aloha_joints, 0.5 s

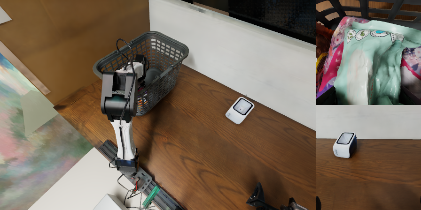R joints 3 9 1 -2 -9 1, 244 -208 171, 96 21 -16, 21 -98 -2, 97. L joints 34 110 80 -45 -21 -55, 302 533 98, -2 44 -90, 100 3 -1, 58. Camera -30 69 755, 44 36 -83, 63 -78 0
[0.597, 1.920, 1.388, -0.790, -0.370, -0.956, 0.60, 0.048, 0.150, 0.022, -0.041, -0.165, 0.016, 1.00]

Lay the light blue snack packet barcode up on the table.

[0.621, 1.802, 1.574, -0.939, -0.174, -0.914, 0.54, 0.112, 0.346, 0.168, -0.021, -0.167, 0.174, 1.00]
